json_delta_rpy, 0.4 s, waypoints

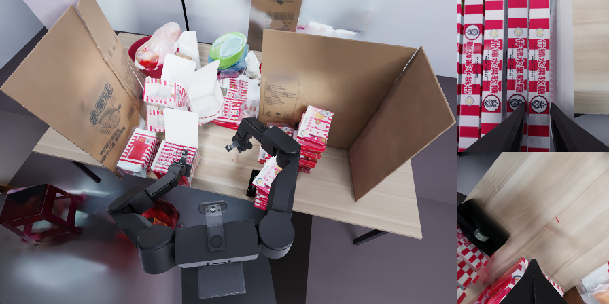R 530 -157 211, -7 12 -99, 89 46 -1, 0. L 488 161 145, 45 -14 -88, -34 -94 -2, 28. Camera -158 -43 1390, 50 -3 -86, -11 -99 -2

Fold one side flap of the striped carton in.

{"right": {"rotation": {"roll": 0.0, "pitch": 0.0, "yaw": -0.1}}, "left": {"position": {"x": -0.8, "y": 1.4, "z": 8.1}, "rotation": {"roll": 0.0, "pitch": 0.3, "yaw": 0.5}, "grip": 0.27}}
